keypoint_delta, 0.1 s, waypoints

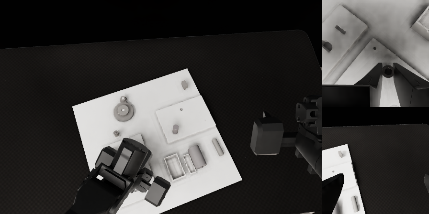R 245 488 204, -3 63 78, 100 1 3, 86. L -54 739 156, 25 88 41, 86 0 -51, 9. Camera 779, 0 91 42, 100 0 0

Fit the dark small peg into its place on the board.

R500500500501499500501500500 L500505501494501500503501495
